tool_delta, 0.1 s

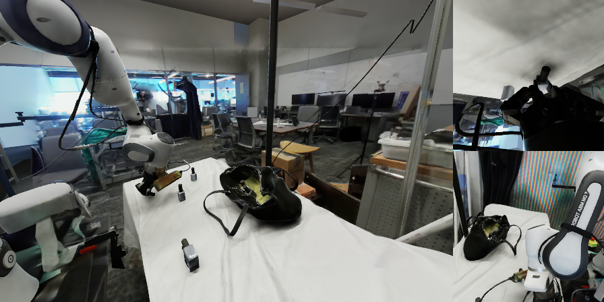R -414 416 693, -50 83 24, -45 -1 -90, 27. Camera 435, -1 30 95, 100 4 0

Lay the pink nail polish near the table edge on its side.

R500495506501498500473
